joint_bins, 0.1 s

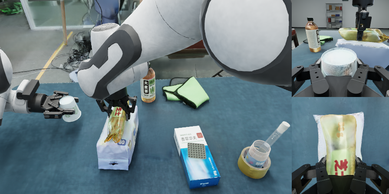R joints 29 23 6 -114 -3 136 0, 499 100 127, 0 0 -100, -13 -99 0, 48. L joints 19 52 10 -90 -68 76 102, 583 285 115, -1 -99 -17, -100 1 1, 58. Camera -41 11 676, 76 -1 -65, -5 -100 -3

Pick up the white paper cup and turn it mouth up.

128 129 128 129 128 128 129 144 128 128 128 128 128 128 128 173
